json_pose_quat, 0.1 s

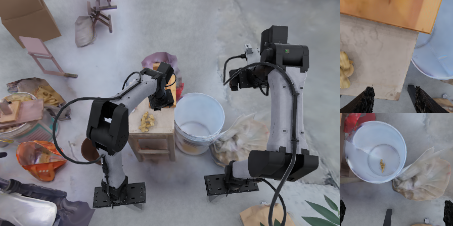R 277 -275 312, 46 -1 -89, 0 -100 1, 94. L 347 15 105, 15 -14 -98, 14 -98 16, 43. Camera -141 19 834, 53 -3 -85, -10 -100 -2
{"right": {"position": [0.277, -0.275, 0.312], "rotation": [0.003, 0.972, -0.001, 0.235], "gripper": 0.094}, "left": {"position": [0.347, 0.015, 0.105], "rotation": [0.076, 0.992, 0.076, 0.070], "gripper": 0.043}}

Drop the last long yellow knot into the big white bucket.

{"left": {"position": [0.315, 0.091, 0.106], "rotation": [0.029, 0.999, 0.012, 0.018]}}
